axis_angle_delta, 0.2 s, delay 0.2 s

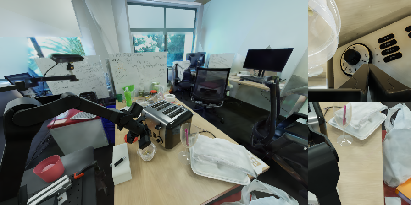R 494 126 92, 64 -6 -77, 29 94 17, 0. Camera 297 -275 523, 45 78 -44, 86 -51 -4

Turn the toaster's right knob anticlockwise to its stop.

position: 0.7 -0.4 -0.3; rotation: -0.68 0.13 0.72 5.3
